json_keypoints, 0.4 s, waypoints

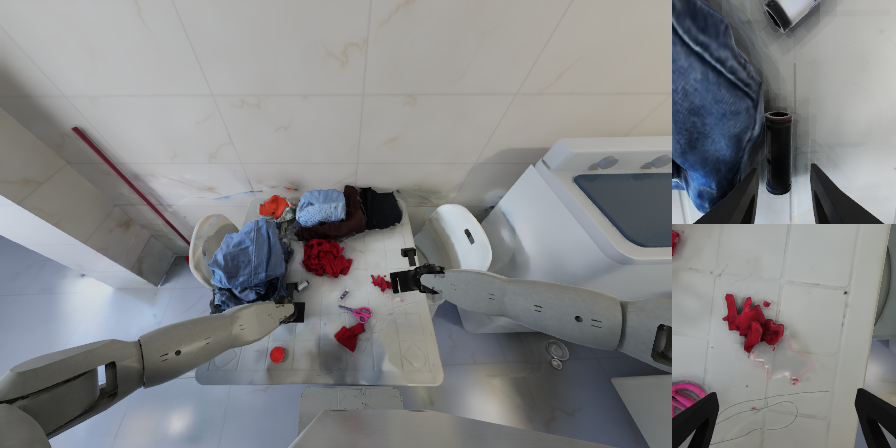R 482 -177 153, 37 6 -93, 14 -99 -1, 89. L 399 227 37, 21 0 -98, -1 -100 0, 35. Base. Camera 161 61 930, 59 1 -81, 0 -100 -1
{"right": {"points": [438.1, -184.3, 264.7, 474.4, -123.5, 153.6, 489.9, -231.2, 153.0]}, "left": {"points": [374.2, 227.2, 154.3, 398.9, 199.5, 37.0, 399.7, 254.1, 37.0]}, "base": [0.0, 0.0, 0.000]}

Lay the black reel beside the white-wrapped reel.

{"right": {"points": [438.0, -184.3, 264.7, 474.3, -122.9, 153.6, 489.9, -231.7, 152.9]}, "left": {"points": [374.2, 227.3, 137.8, 399.0, 199.3, 20.5, 399.8, 254.4, 20.4]}, "base": [-0.2, 0.3, -0.001]}
